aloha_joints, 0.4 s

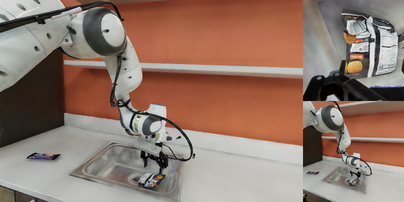R joints -18 44 -2 -107 5 152 -10, 587 -212 -32, 1 2 -100, 29 96 2, 87. Camera -86 -366 436, 95 26 -16, 27 -96 5
[-0.311, 0.764, -0.041, -1.875, 0.091, 2.645, -0.174, 1.00]

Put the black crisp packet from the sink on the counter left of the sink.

[-0.336, 0.820, -0.035, -1.875, 0.096, 2.700, -0.208, 1.00]
